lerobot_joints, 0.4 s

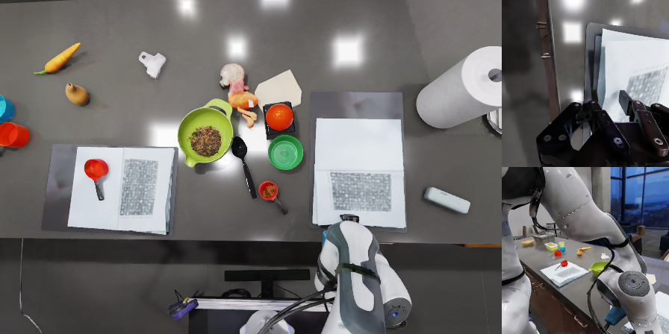R joints -28 -1 -4 -155 73 168 -10, 362 -263 37, 40 -2 -91, 91 -4 40, 39. Camera 448 -16 867, 13 6 -99, -4 -100 -6
{"j1.pos": -28.4, "j2.pos": -0.9, "j3.pos": -3.9, "j4.pos": -154.9, "j5.pos": 73.3, "j6.pos": 167.7, "j7.pos": -10.0, "grip.pos": 45}

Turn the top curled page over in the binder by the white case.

{"j1.pos": -28.3, "j2.pos": -1.7, "j3.pos": -3.9, "j4.pos": -155.3, "j5.pos": 73.2, "j6.pos": 167.6, "j7.pos": -9.8, "grip.pos": 45}
